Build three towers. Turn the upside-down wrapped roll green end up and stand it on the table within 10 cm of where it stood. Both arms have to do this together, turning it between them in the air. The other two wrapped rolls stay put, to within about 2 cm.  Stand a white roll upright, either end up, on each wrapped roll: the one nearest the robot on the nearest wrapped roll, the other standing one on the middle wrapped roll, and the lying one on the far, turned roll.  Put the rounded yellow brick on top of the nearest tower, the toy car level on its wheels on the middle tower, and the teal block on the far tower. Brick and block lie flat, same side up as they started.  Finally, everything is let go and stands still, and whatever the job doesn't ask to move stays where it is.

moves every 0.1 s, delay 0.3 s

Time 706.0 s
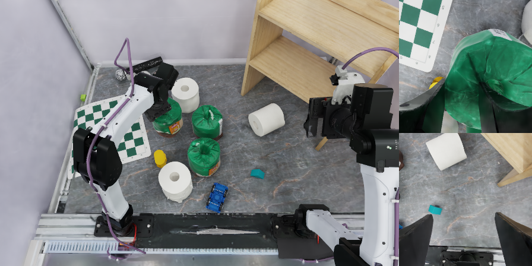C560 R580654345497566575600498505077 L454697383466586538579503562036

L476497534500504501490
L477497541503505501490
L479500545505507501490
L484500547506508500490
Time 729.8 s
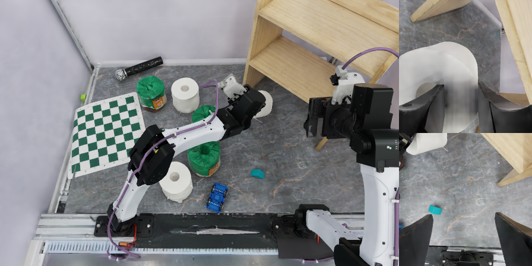C560 R580654345497566575600498505077 L546692394525537589571430509033

L458466519499510516490
L459464519500510514490
L471470511501509511490
L471474510501509511490
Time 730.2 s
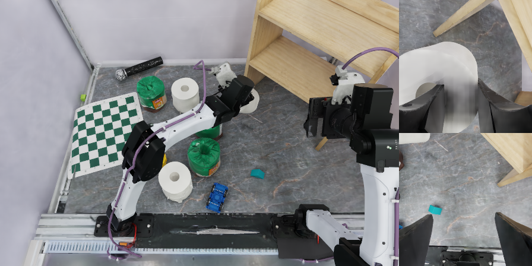C560 R580654345497566575600498505077 L535688401524546585583445506032

L470476511501509511490
L465473516501510511490
L469473514502507509490
L466473515502507509490
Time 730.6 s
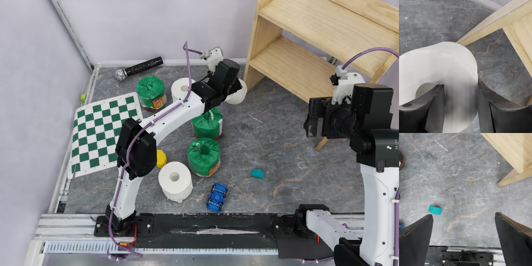C560 R580654345497566575600498505077 L527684407525548584588452502032

L467477513501508510490
L463478515501509511490
L471481511501508509490
L467487513501507510490
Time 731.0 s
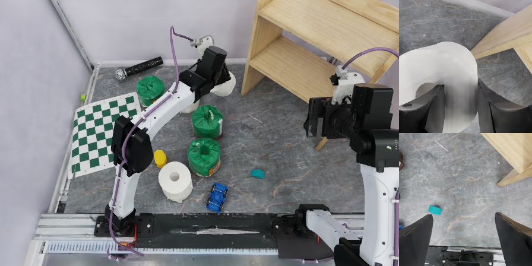C560 R580654345497566575600498505077 L517679414524550583591458499032

L466492512500508511490
L463491514500509512490
L470493512500507510490
L467496512499507510490
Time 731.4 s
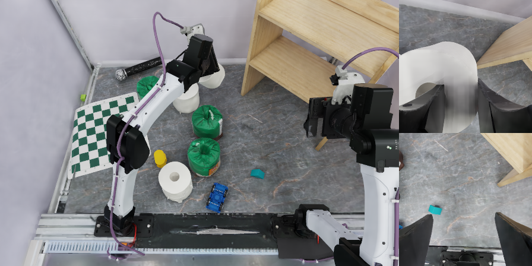C560 R580654345497566575600498505077 L508674419524550583593464494032

L467504511498508512490
L462508511497509513490
L469510510497508511490
L466511509496508512490
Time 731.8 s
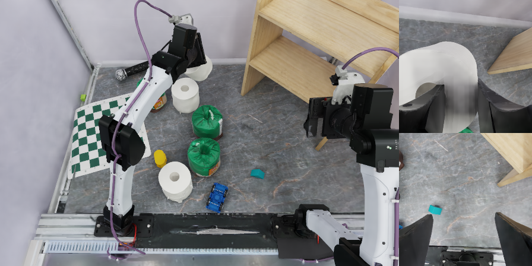C560 R580654345497566575600498505077 L497668424524550584595470491032

L466511506496509512490
L462511506495510513490
L469511504496509511490
L466511502495509512490
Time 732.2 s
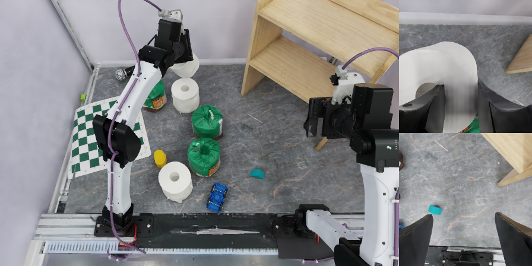C560 R580654345497566575600498505077 L486668427523552582597478487032

L466514498494510512490
L463515496493511512490
L468514497494509510490
L471515495494509510490
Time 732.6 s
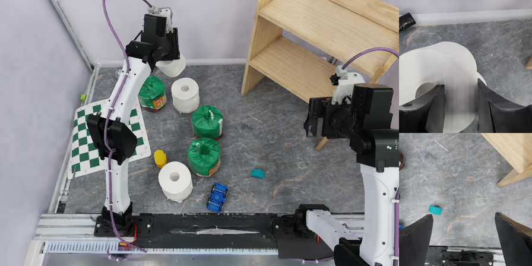C560 R580654345497566575600498505077 L475668429521556580598486484032

L479514494495509508490
L484513493495509507490
L485512493495508506490
L485513492495507506490
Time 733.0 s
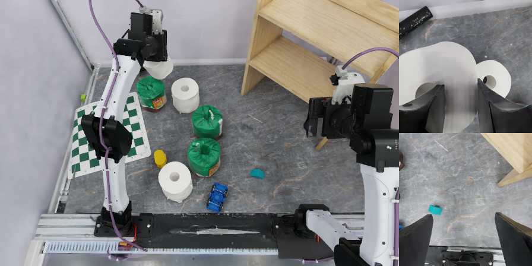C560 R580654345497566575600498505077 L463671429520562576598494479032

L487512492495507505490
L490511492496506504490
L492510492496506504490
L492511492496505503490
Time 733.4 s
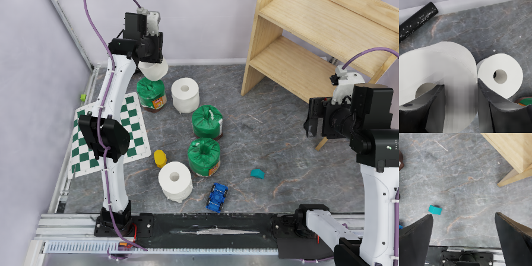C560 R580654345497566575600498505077 L459672428520564574597498476032

L492508492497505503490
L492507492497505503490
L494503493498504502490
L497497494500504501490
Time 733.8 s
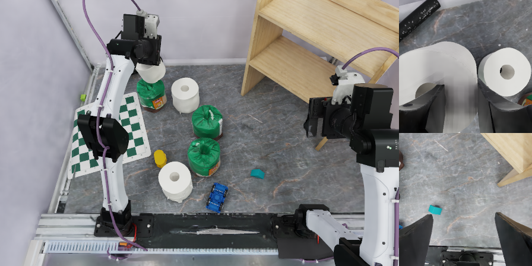C560 R580654345497566575600498505077 L457675428520567572596499474032

L499497493500504501490
L499497493500504501490
L498496494500503501490
L498492495
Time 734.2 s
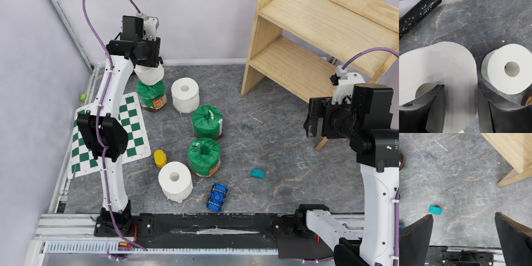C560 R580654345497566575600498505077 L456677427520568570596500473032

L498490496
L499492496
L500497497
L500502499
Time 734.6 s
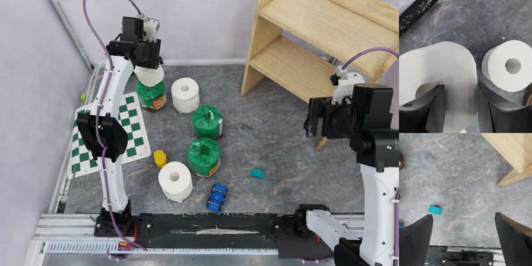C560 R580654345497566575600498505077 L456678427521569570596501471032

L500505500
L500506500
L500505501
L501504502
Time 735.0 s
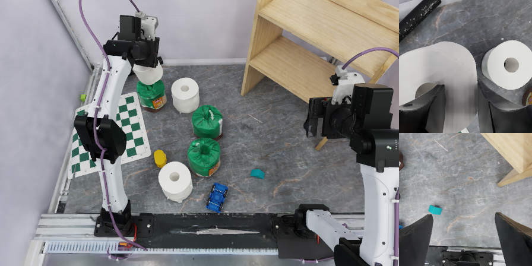C560 R580654345497566575600498505077 L456675426521568571595501470032

L500504502
L500504502
L500504502
L501503502
L501503502
L500503502
L500503502
L500503502
L500503501
L500503501
L500502501
hold
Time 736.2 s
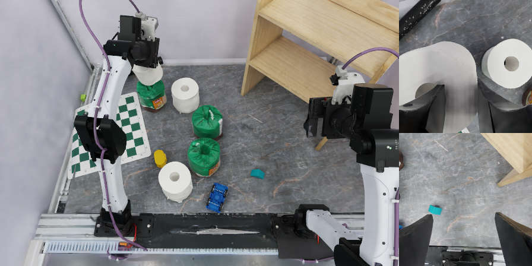C560 R580654345497566575600498505077 L456675426521568570595501470032

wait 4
L500502499499501501490
L499505498498502502490
L499508497497503503490
L499509495496504504490
L498509494495505504490
L498508493495505505490
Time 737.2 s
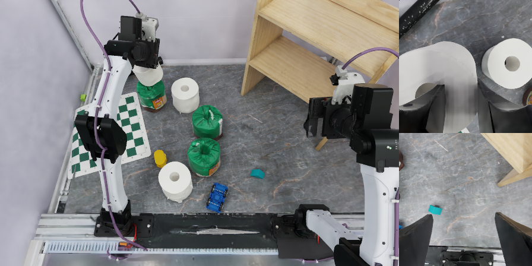C560 R580654345497566575600498505077 L456677426521569569595501470031

L498505494496505504490
L499506493496505504490
L499507494496505503490
L499508495496504503490
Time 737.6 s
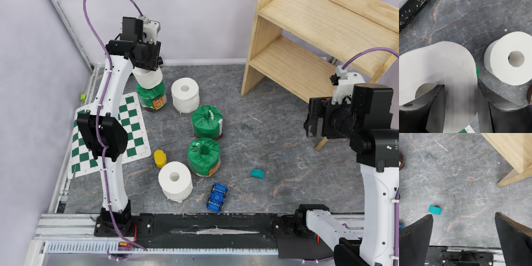C560 R580654345497566575600498505077 L455680425520573565594503467031

L500509495496504503490
L500509495496504503490
L500508496496504503490
L500508497497503502490
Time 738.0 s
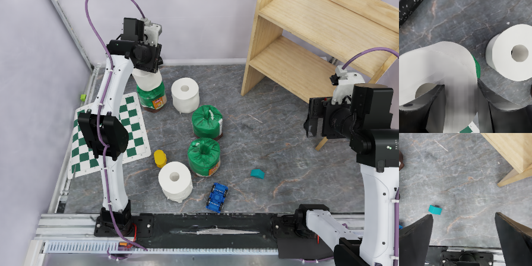C560 R580654345497566575600498505077 L455682424520575563594504465031

L500508497497502502490
L501509497497502502490
L501511497497502502490
L501511497497502502490
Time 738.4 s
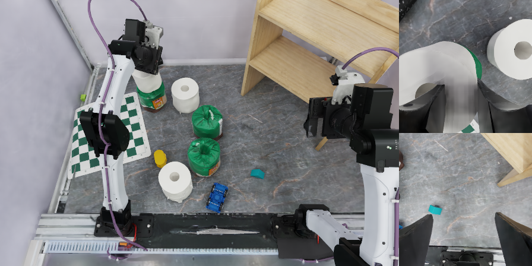C560 R580654345497566575600498505077 L455685424520577561593505464031

L501512497497502502490
L501514496497502502490
L501516496497502502490
L501518497497502502490
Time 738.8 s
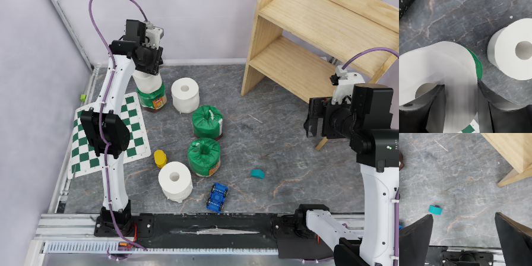C560 R580654345497566575600498505077 L455686424520578560593505463031

L500500500500500500490
L500500500
hold
hold
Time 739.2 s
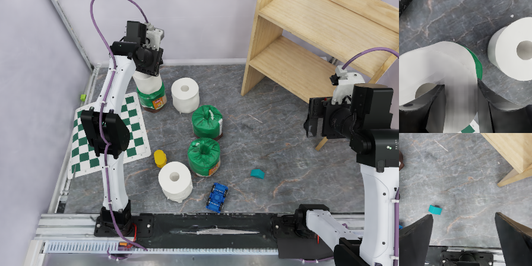C560 R580654345497566575600498505077 L455687424519578559593505463031

hold
L500500500500500500515
L500500500500500500515
L500498499500500500520
L500497499500500500507
L500495499500500500509
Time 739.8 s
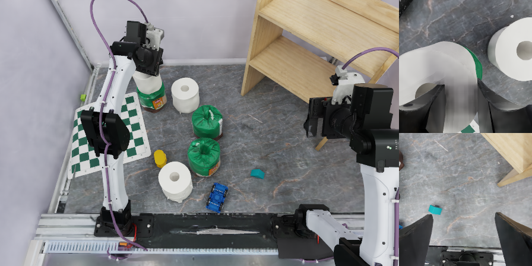C560 R580654345497566575600498505077 L455687425520578560593505463044

L500494498500500500506
L501488496501500499509
L502483495503500499506
L503473492506501498509
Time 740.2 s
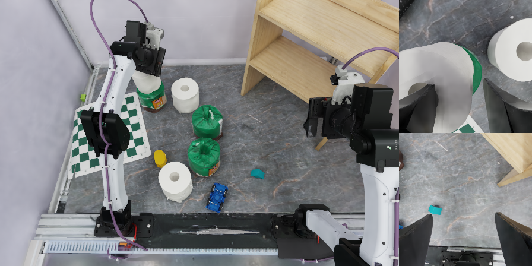C560 R580654345497566575600498505077 L455686425520577560593505463053

L504462491510501496506
L514452488511501495508
L523442486513500493505
L536446486511499493506
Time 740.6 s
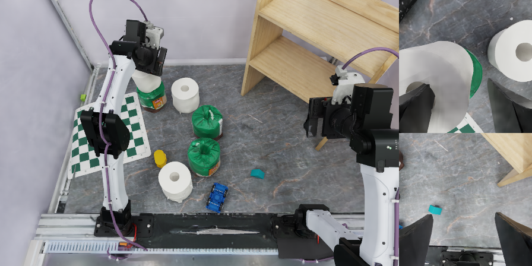C560 R580654345497566575600498505077 L455686425520577561593505463065

L545457482507498494500
L546469482503497495500
L500500500500500500500
L500500500500500500500
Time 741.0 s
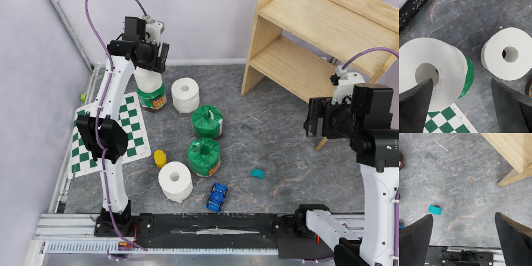C560 R580654345497566575600498505077 L460676423523571567593505463071

L491506502
L499504499
L506503498
L506503498
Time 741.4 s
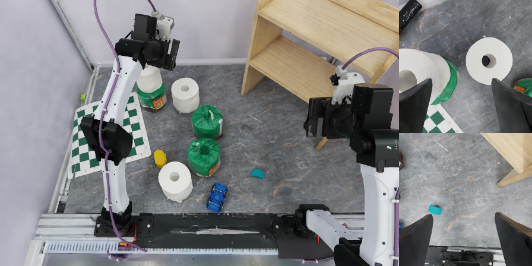C560 R580654345497566575600498505077 L467672422525568569593504463072

L505501497
L506498496500501500500
L510493494501501499500
L513487492502500498500
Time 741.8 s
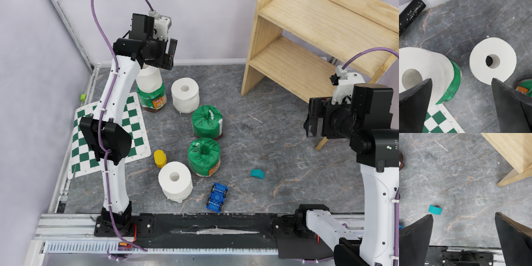C560 R580654345497566575600498505077 L466671422524568569593504464072

L521487489501499498500
L527486486500498498500
L531494484498496498500
L532506484495494499500
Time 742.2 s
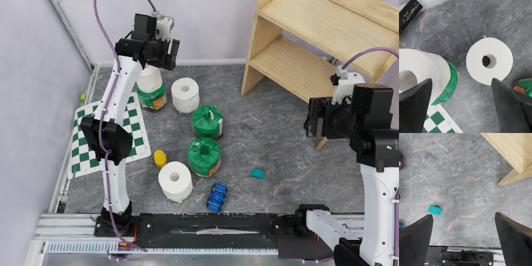C560 R580654345497566575600498505077 L469671421525568569593504462072

L527528486491492500500
L522541488489491502500
L512540492489492502500
L509545495490492502500
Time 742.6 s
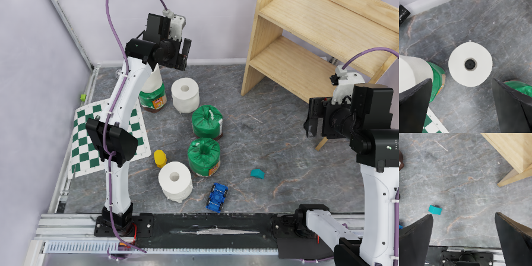C560 R580654345497566575600498505077 L480668418527566570593502462072

L509546496491492502500
L509542496492492502500
L513537497494493502500
L513532498495494501500
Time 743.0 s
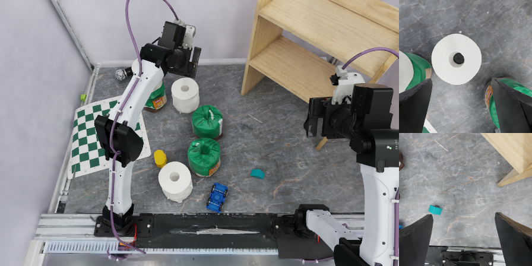C560 R580654345497566575600498505077 L485678415522572565594501467072

L510530498496494501500
L507527498496494501500
L504521498497495501500
L504518498497496501495
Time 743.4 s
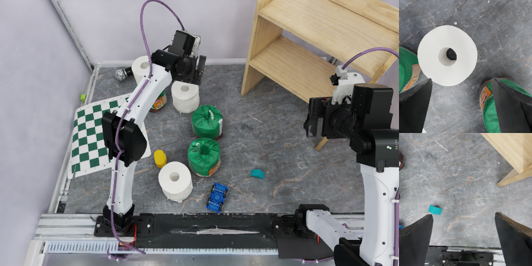C560 R580654345497566575600498505077 L489688414519576562596501470072

L504517497497496501495
L504519497497496501500
L504520497496496501500
L503520496496497502500
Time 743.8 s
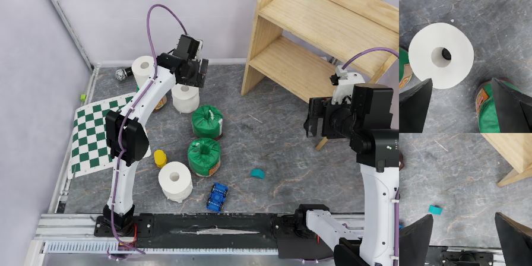C560 R580654345497566575600498505077 L491692414517577561596500473068

L502518497496497502500
L502515497497497502500
L501512497498497501500
L501510497498497501500
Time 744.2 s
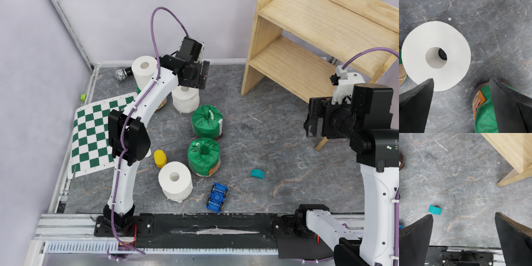C560 R580654345497566575600498505077 L492695414516578560597500474068

L500509497498498501500
L499508496498498501500
L499508496498498501500
L499508496498498501500
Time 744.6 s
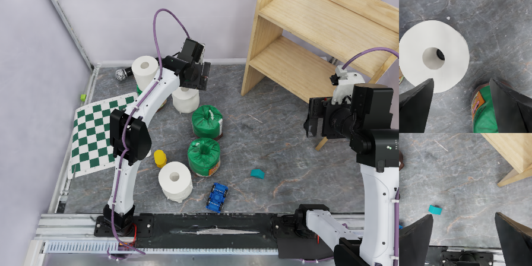C560 R580654345497566575600498505077 L493696414515578560597500475068

L499507497
L499504498
L499502499
L499502499
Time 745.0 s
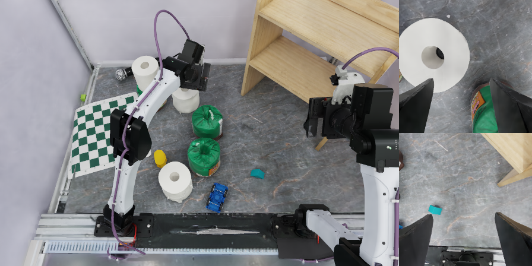C560 R580654345497566575600498505077 L493698414515579559597500476068

hold
hold
hold
hold
